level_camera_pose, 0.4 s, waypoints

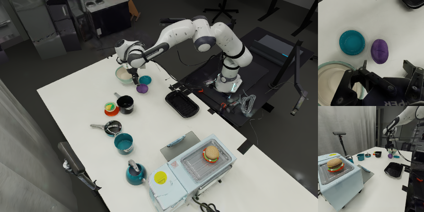R -148 1105 1097, 26 97 4, 15 0 -99, 88. Camera 1219, 0 79 62, 100 0 0
R463776524526597504515500401088

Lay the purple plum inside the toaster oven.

R469797525525597505519500402087
